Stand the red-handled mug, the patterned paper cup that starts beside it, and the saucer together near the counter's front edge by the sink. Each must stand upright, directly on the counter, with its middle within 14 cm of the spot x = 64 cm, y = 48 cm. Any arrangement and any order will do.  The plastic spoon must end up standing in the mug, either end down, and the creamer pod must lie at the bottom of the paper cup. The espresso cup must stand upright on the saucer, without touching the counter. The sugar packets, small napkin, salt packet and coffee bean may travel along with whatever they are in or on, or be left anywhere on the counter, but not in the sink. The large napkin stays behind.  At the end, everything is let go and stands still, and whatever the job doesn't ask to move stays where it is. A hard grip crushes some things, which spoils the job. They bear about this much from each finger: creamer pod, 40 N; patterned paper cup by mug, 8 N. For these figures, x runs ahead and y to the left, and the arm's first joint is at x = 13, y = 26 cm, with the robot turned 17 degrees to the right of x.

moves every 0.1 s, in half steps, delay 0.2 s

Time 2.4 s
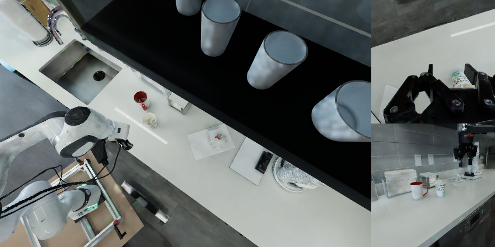C573 R425690285508600495436509576063e335600205

R497506587498496501492
R497508589498494501492
R496508599498494499494
R499504580
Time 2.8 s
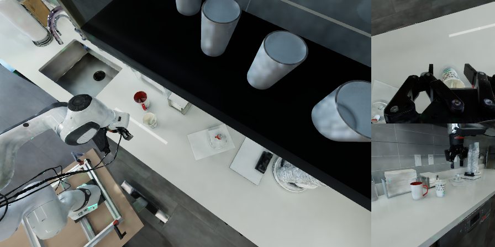C573 R422691296508600495433509573058e341600211

R500506584496494499500
R501506587495494497500
R500506598495492497500
R500504577496496499500
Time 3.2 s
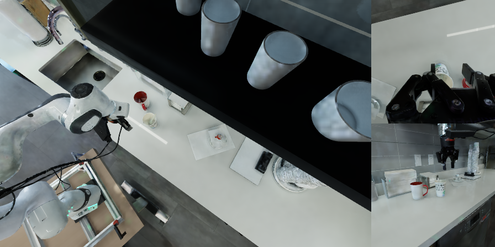C573 R420693308508600494429509570055e346600217

R499506580494496500493
R499506582494494500493
R496506593491494498493
R497504574494496500500
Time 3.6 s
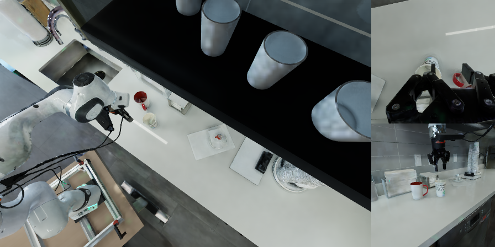C573 R419695320508599494426510567051e352602224

R496504578492496500500
R497506580492494500500
R494504592491494498500
R495504575493496498500
